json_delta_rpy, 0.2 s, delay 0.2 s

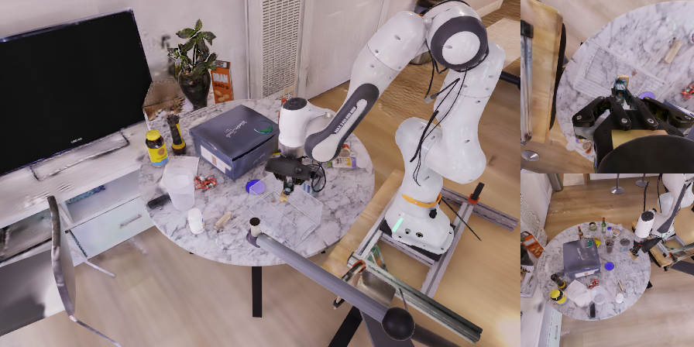R 370 182 180, -1 0 -100, 94 33 -1, 26. Camera -80 898 1074, 45 -55 -70, -78 -63 0

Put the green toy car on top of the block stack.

{"arm": {"position": {"x": 0.0, "y": 0.5, "z": -1.8}, "grip": 0.00}}
